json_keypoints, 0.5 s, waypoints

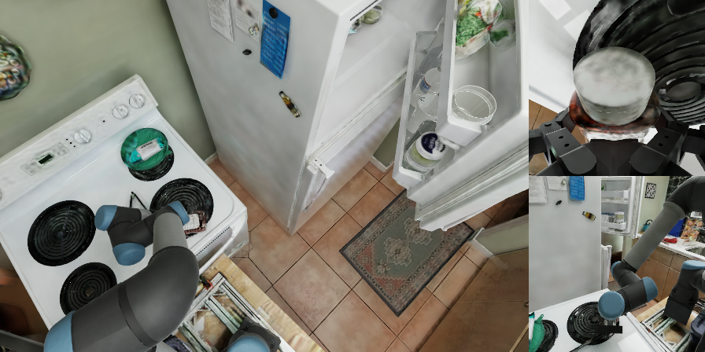R 223 421 32, 41 -46 -79, 75 67 0, 85. Camera 139 33 1099, 34 20 -92, 50 -86 0
{"arm": {"points": [174.0, 476.9, 126.5, 184.0, 386.3, 32.4, 262.2, 456.2, 31.9]}}

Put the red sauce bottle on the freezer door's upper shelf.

{"arm": {"points": [173.0, 478.1, 124.1, 201.9, 403.8, 30.4, 242.9, 440.4, 30.0]}}
